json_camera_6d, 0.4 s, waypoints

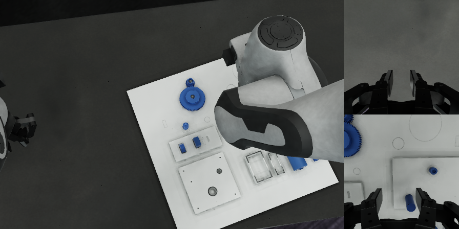R 171 -21 979, 2 32 95, 94 -33 9, 48. L -309 54 854, 0 32 95, 94 -33 11, 26. Camera 1007, 0 -32 -95
{"right": {"position": [0.171, -0.021, 0.979], "rotation": [-0.340, -0.889, 0.306, 0.940, -0.328, 0.092], "gripper": 0.048}, "left": {"position": [-0.309, 0.054, 0.854], "rotation": [-0.351, -0.886, 0.302, 0.936, -0.333, 0.112], "gripper": 0.026}}

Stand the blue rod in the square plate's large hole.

{"right": {"position": [0.193, -0.004, 0.966], "rotation": [-0.348, -0.889, 0.297, 0.938, -0.330, 0.110], "gripper": 0.048}, "left": {"position": [-0.309, 0.055, 0.854], "rotation": [-0.350, -0.887, 0.302, 0.937, -0.332, 0.112], "gripper": 0.026}}
